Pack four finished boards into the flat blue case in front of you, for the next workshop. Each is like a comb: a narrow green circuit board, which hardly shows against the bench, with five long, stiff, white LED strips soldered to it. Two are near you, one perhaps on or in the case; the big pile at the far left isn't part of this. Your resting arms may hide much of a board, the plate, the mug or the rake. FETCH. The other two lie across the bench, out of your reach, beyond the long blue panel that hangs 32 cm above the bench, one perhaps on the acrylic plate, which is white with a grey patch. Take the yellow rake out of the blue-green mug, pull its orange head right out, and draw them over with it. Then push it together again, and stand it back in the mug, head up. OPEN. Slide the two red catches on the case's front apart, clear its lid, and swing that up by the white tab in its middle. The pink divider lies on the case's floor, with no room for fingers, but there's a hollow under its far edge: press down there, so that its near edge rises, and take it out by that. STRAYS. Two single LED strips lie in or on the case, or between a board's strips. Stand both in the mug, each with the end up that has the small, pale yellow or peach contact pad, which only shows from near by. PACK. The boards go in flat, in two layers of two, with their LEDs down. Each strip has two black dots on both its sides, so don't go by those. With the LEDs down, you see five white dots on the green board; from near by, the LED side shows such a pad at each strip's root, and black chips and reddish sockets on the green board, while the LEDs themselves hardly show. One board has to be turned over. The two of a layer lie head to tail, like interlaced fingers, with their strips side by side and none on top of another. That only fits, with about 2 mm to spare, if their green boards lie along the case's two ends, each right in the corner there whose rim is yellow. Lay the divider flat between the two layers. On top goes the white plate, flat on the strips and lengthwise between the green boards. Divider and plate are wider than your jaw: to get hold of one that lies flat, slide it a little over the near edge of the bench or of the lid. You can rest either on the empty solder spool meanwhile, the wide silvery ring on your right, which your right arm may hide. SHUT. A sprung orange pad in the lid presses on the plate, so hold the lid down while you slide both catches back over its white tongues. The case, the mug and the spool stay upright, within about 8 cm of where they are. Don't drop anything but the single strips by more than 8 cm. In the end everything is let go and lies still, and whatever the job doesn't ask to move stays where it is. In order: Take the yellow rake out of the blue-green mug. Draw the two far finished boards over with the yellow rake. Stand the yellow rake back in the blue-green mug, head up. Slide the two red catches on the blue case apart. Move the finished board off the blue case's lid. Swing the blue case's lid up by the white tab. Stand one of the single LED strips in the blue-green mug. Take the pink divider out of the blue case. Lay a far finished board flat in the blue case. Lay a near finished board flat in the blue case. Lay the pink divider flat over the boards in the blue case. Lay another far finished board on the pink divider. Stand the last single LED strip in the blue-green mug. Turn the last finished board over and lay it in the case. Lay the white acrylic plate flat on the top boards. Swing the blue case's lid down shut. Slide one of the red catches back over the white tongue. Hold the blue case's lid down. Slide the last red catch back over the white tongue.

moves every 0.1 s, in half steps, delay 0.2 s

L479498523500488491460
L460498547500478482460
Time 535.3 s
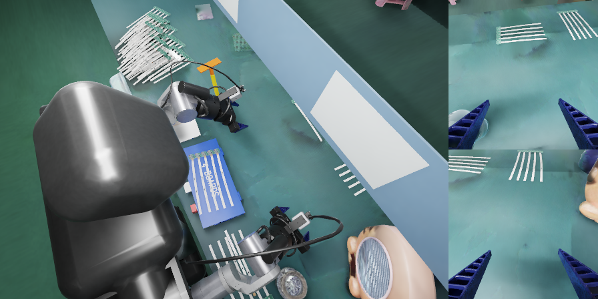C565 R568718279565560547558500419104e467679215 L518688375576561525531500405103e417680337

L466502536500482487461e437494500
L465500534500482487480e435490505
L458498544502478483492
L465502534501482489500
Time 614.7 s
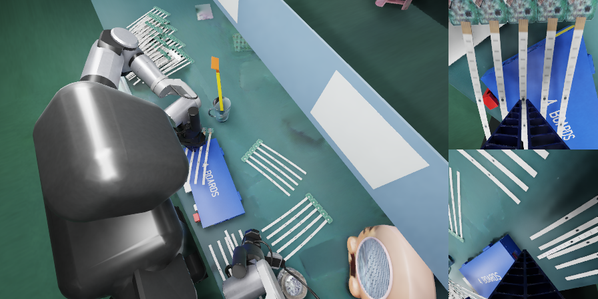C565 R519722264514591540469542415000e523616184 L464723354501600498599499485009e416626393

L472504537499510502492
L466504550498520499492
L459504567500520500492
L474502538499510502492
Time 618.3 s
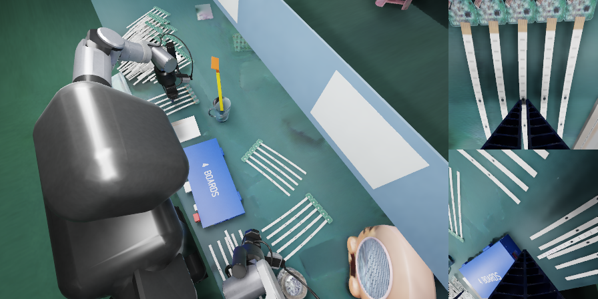C565 R519722264514591540469542415000e523616184 L431740432500600501546500411009e405626392

L499512502
L501506503
hold
hold
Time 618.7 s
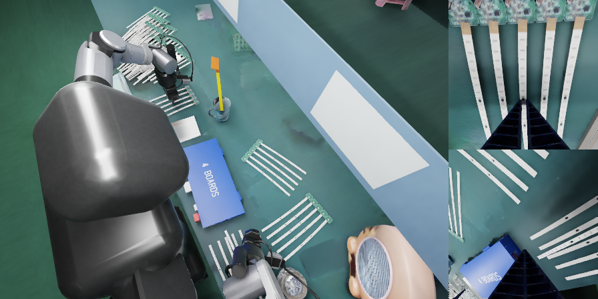C565 R519722264514591540469542415000e523616184 L431742432500600501546500411009e406628392

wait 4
L500500500500502500516
L500500500500502500516
L500500500500500500513
hold
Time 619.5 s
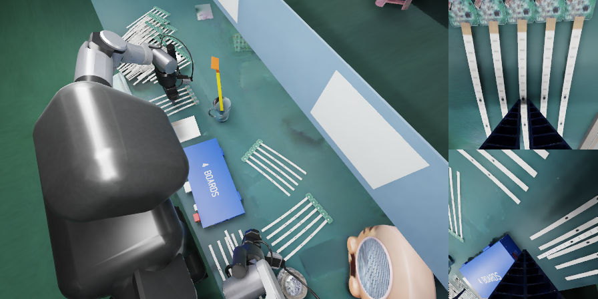C565 R519722264514591540469542415000e523616184 L431742432500600501545501411017e406628392

hold
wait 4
L500468500
L500438500
L508444471495502497500
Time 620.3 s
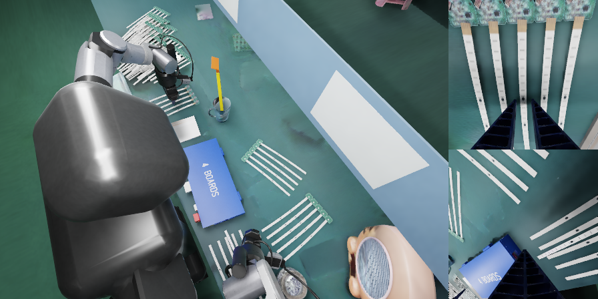C565 R519722264514591540469542415000e523616184 L431741432500600501545501411024e406626392

L516468438489502495500
L515478436489502495500
L515484436489504495500
L516490429488504494500
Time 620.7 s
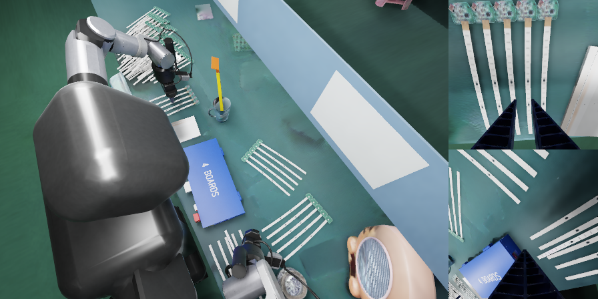C565 R519722264514591540469542415000e523616184 L432731426502600497545496411024e402616393

L517494423485502495500
L509496455492500498500
L511494456493502496500
L515492440489502495500
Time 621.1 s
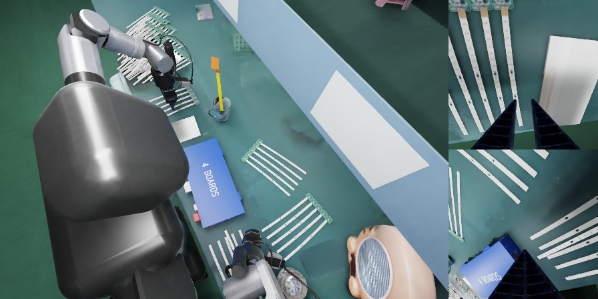C565 R519722264514591540469542415000e523616184 L435729412505599488544487411024e399611392

L517494426488502494500
L510496454493502496500
L508496453491502495500
L513494439489500495500
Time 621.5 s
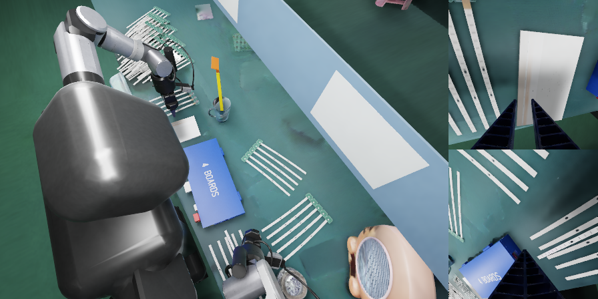C565 R519722264514591540469542415000e523616184 L438728401509598482542480412024e399609392

L516492425488502494500
L510496454493502496500
L507496454492500498500
L513494439488500496500
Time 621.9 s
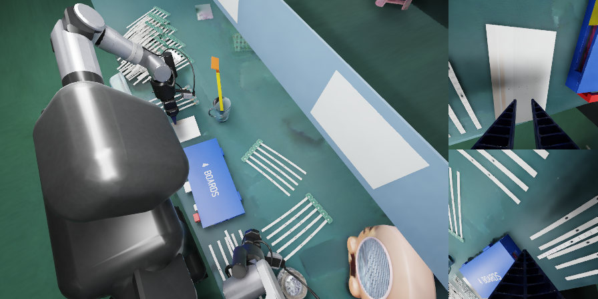C565 R519722264514591540469542415000e523616184 L441727390512596476541473413024e398607391

L514492424487502495500
L506496454493502496500
L507496454493502496500
L511492438488500496500
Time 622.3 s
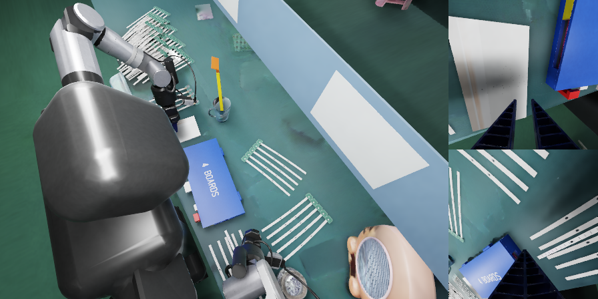C565 R519722264514591540469542415000e523616184 L444725379514594469540466415024e398607391

L514490424487502495500
L508496453493502496500
L508496453493502496500e490512497
L511492438488500496500e490514497
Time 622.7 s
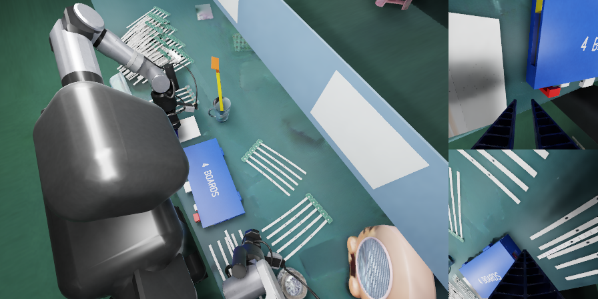C565 R519722264514591540469542415000e523616184 L446724368517591463538459417024e397607391

L517490423485502495500
L510494454493500496500
L508496453493500496500
L511498438489502495500
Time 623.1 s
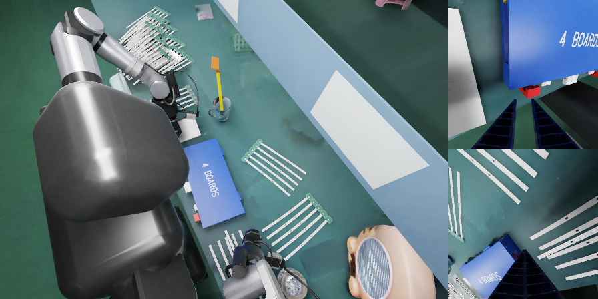C565 R519722264514591540469542415000e523616184 L449723356519588457536453420024e396610391

L514496424486502493500
L507498454493500496500
L507502454492502498500
L514506437487502495500
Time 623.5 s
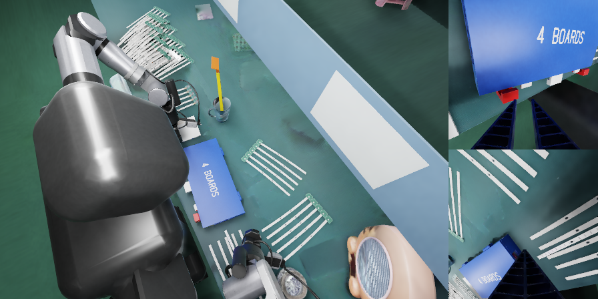C565 R519722264514591540469542415000e523616184 L451722345522584451534446423024e396614391

L513506430485502495500
L507504454493500496500
L506506462493500496500
L507510463491502495500
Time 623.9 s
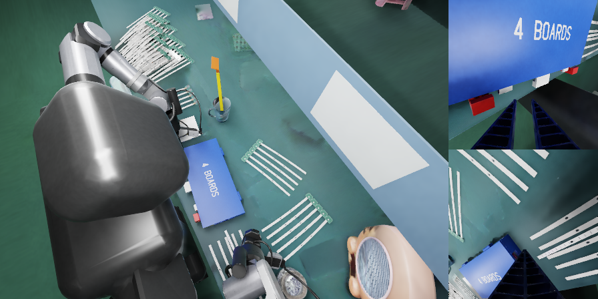C565 R519722264514591540469542415000e523616184 L453724334524580445532440427024e396620391

L506512470492500498500
L503510477
L503508481496500498500
L505504482e493522492
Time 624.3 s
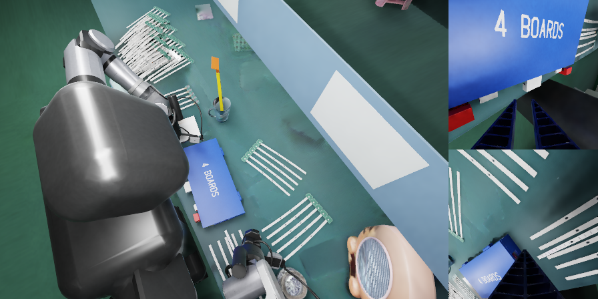C565 R519722264514591540469542415000e523616184 L455726328525576441530436430024e396626390

L502506487496500500500
L504504488
L503504490
L502504487498500499500
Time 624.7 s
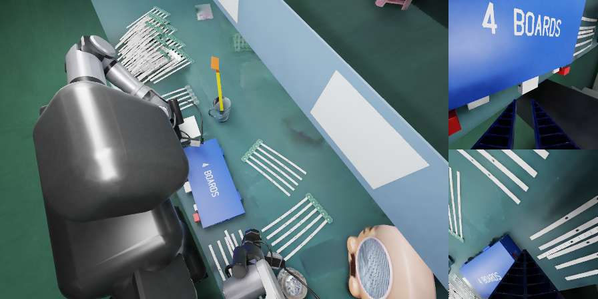C565 R519722264514591540469542415000e523616184 L456727324526575439529433431024e396629389

L503502486496500498500
L501502494
hold
hold
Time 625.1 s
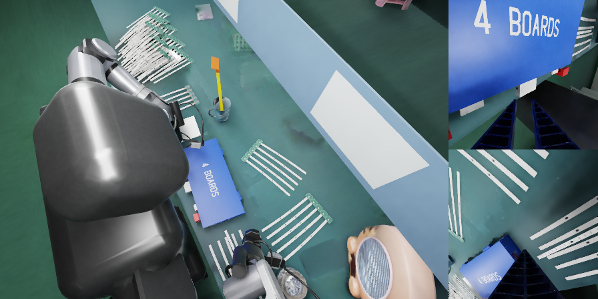C565 R519722264514591540469542415000e523616184 L456727322526574438529432432024e396631388

hold
hold
L504512488498500499527
L506524479498502499527
L509526478500502500514
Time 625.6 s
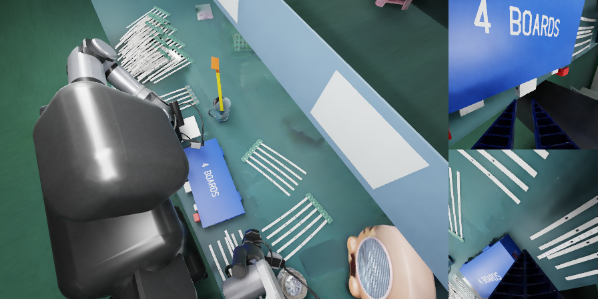C565 R519722264514591540469542415000e523616184 L456728322526573437529432432030e396632388

L508526479
L508524479
L508524479
L510494485497498510500
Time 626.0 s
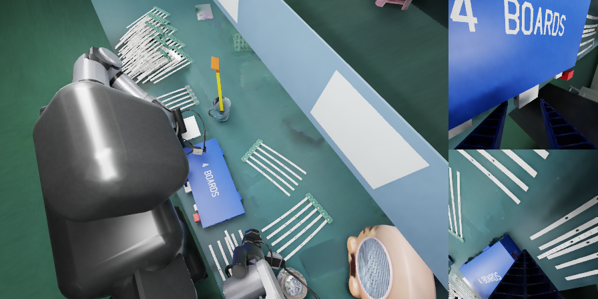C565 R519722264514591540469542415000e523616184 L458733317526573437528432433050e398638386

L508466488494496521500
L513444493493498528500
L516436495491496531500
L521434497491494531500
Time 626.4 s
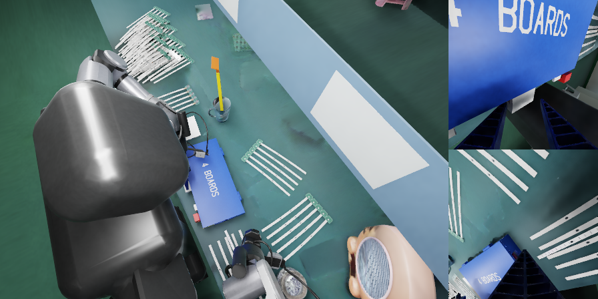C565 R519722264514591540469542415000e523616184 L459731314519574435538434435050e402640387

L524436501494490530500
L528440503494486529500
L528444503495484527500e524494506
L531448505497482528500e522496505
